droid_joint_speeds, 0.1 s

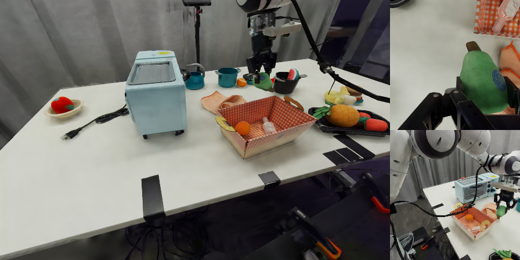R joints -6 35 -3 -87 -3 106 -12, 619 -106 138, -29 -3 -96, -8 100 -1, 51. Camera 147 383 393, 72 -28 -63, -39 -92 -4

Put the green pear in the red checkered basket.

[0.00, 0.00, 0.01, 0.00, 0.00, -0.01, 0.00, 0.87]
